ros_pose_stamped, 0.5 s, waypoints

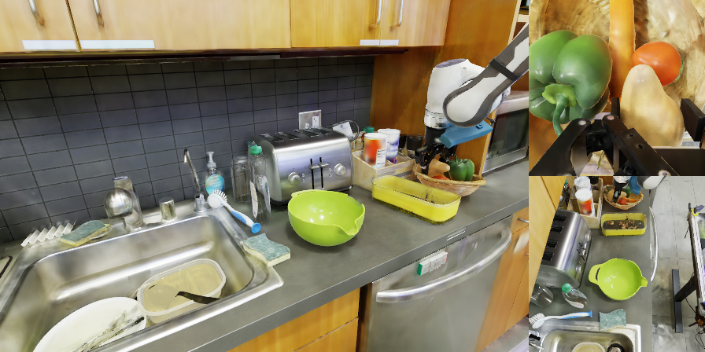R 512 -304 81, 14 -25 -96, 26 94 -20, 59. Camera -4 573 403, 85 -41 -34, -45 -89 -6
pose: {position: {x: 0.5116, y: -0.3036, z: 0.0812}, orientation: {x: 0.124, y: 0.982, z: -0.114, w: 0.086}}
gripper: {position: 0.0589}

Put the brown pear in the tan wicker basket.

pose: {position: {x: 0.5099, y: -0.3033, z: 0.0834}, orientation: {x: 0.124, y: 0.982, z: -0.117, w: 0.086}}
gripper: {position: 0.0186}
